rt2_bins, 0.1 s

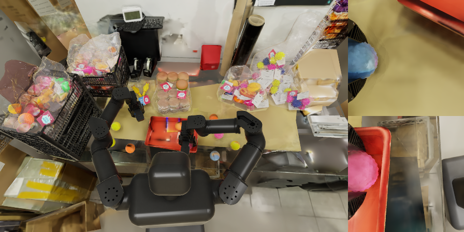R 335 -119 34, -2 -12 -99, 17 98 -12, 62. L 589 219 30, 11 4 -99, -34 94 0, 46. Camera -96 -15 1198, 49 -2 -87, -6 -100 -1

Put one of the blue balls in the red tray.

0 129 129 138 128 128 128 86 128 128 137 128 128 128 250
